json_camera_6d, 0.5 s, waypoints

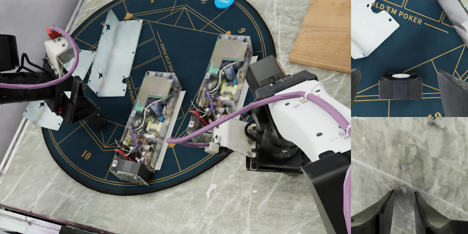R 208 88 698, 5 46 88, 11 -88 46, 21. L -196 -46 834, 76 -12 64, 57 60 -56, 87. Camera 701, -31 -46 -83
{"right": {"position": [0.208, 0.088, 0.698], "rotation": [-0.993, -0.072, 0.099, 0.109, -0.883, 0.457], "gripper": 0.021}, "left": {"position": [-0.196, -0.046, 0.834], "rotation": [0.316, -0.794, -0.519, 0.574, 0.596, -0.562], "gripper": 0.087}}

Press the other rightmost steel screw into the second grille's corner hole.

{"right": {"position": [0.208, 0.088, 0.698], "rotation": [-0.993, -0.072, 0.099, 0.109, -0.883, 0.457], "gripper": 0.020}, "left": {"position": [-0.193, -0.020, 0.860], "rotation": [0.552, -0.792, -0.259, 0.587, 0.591, -0.554], "gripper": 0.076}}
